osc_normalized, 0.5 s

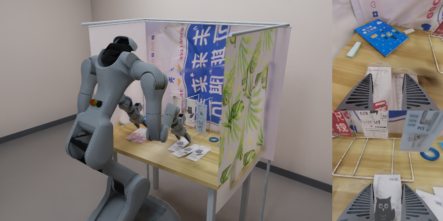R 507 -42 19, 61 10 -79, 15 -99 0, 76. L 445 296 38, 62 12 -78, 27 -96 6, 82. Camera -992 -1146 915, 72 61 -34, 65 -76 0

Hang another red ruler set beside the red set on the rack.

[-0.013, -0.001, 0.055, 0.005, -0.040, -0.001, -0.06, 0.000, 0.000, 0.000, 0.000, 0.000, 0.000, -0.35]
